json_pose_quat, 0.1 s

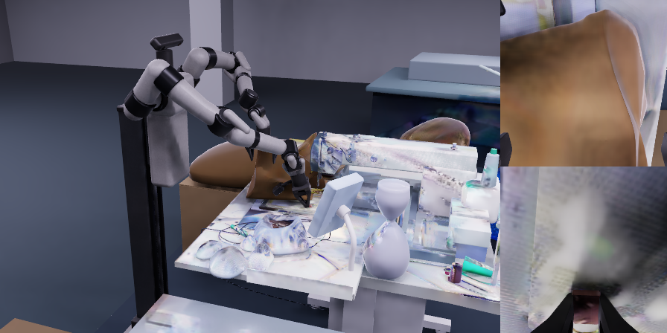R 498 125 23, 28 11 -95, -27 96 4, 14. L 305 171 169, 0 -1 -100, -100 3 0, 89. Camera 894 -1665 843, -31 89 -34, 94 33 0
{"right": {"position": [0.498, 0.125, 0.023], "rotation": [0.147, -0.132, 0.980, 0.038], "gripper": 0.014}, "left": {"position": [0.305, 0.171, 0.169], "rotation": [0.005, 0.696, -0.718, 0.004], "gripper": 0.089}}

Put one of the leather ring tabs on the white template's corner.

{"right": {"position": [0.495, 0.129, 0.024], "rotation": [0.143, -0.135, 0.979, 0.045], "gripper": 0.000}}
